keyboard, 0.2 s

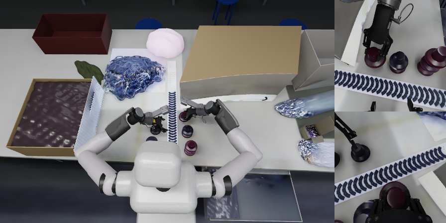R 106 1208 601, -56 80 23, 38 0 93, 42. L -28 1185 517, 59 79 14, 22 0 -97, 70. Camera 1326, -1 89 46, 100 1 0

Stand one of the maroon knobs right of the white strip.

R> d27 f8 w5 x14 L> d30 f4 s1 q1
